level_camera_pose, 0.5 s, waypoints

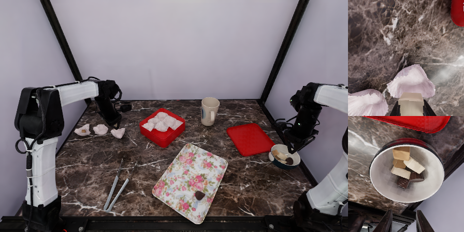R 470 537 415, 5 98 -17, 90 3 43, 31. L -302 580 603, 3 99 12, 74 5 -67, 25. Camera 652, -1 65 76, 100 1 0
R617634354505598483590503543031 L424645401503599512574505433025

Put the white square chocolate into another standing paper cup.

L425653400503599511574505433015
